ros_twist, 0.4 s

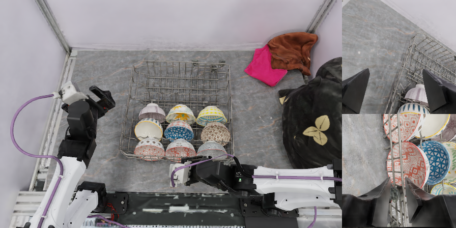R 127 -3 120, 43 72 -54, 84 -10 54, 26. L 318 307 232, 95 18 -26, 29 -85 44, 85. Camera -143 26 978, 48 2 -88, 2 -100 -2

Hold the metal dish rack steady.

right_twist: {linear: {x: 0.003, y: 0.000, z: -0.003}, angular: {x: -0.02, y: 0.00, z: 0.01}}
right_gripper: {position: 0.025}
left_twist: {linear: {x: 0.000, y: 0.000, z: 0.000}, angular: {x: 0.00, y: 0.00, z: 0.00}}
left_gripper: {position: 0.085}
